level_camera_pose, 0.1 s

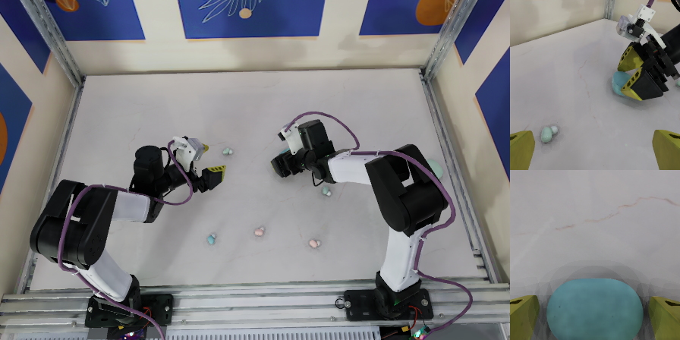R 81 931 593, -40 72 56, 82 1 58, 73. L -120 840 528, 78 24 57, 60 -9 -79, 76. Camera 959, -1 86 51, 100 2 0
R520733398460572556582501558073 L470710382578524557560491421076

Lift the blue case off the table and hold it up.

R520733399460572556582501558073 L470710382578524557560491421075
